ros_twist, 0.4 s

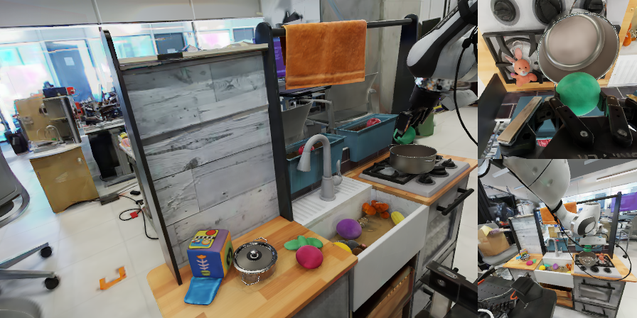R 712 -414 251, 38 1 -93, -3 100 0, 56. Camera 245 434 538, 85 -41 -33, -48 -86 -14

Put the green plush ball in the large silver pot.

twist: {linear: {x: 0.000, y: 0.005, z: -0.024}, angular: {x: 0.00, y: 0.00, z: 0.00}}
gripper: {position: 0.016}
